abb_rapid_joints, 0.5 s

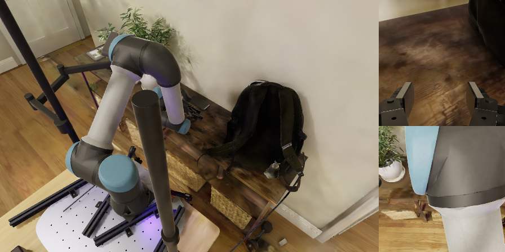R joints -167 -36 117 -206 -130 28, 586 106 426, 56 -53 -63, -55 -81 19, 49. Camera -146 -414 1378, 50 41 -76, 63 -78 0
MoveAbsJ [-167.4,-35.6,116.9,-205.8,-129.8,28.5], vmax, fine, tool0;
g_MoveTo 48.7;

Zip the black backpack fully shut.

MoveAbsJ [-169.2,-36.1,116.0,-203.6,-134.2,27.2], vmax, fine, tool0;
g_MoveTo 39.7;
